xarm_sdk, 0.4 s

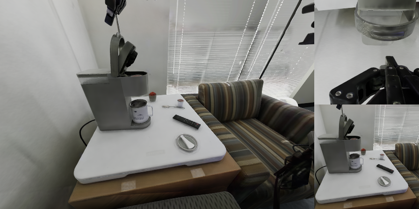R 822 241 456, 37 43 -83, -77 63 -1, 0. Camera 393 409 375, 65 -57 -50, -67 -75 -2
arm.set_servo_cartesian([821.8, 240.6, 456.4, -179.1, 34.3, -128.9])
arm.set_gripper_position(3)

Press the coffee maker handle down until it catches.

arm.set_servo_cartesian([834.9, 250.5, 439.2, -179.9, 33.8, -129.8])
arm.set_gripper_position(0)
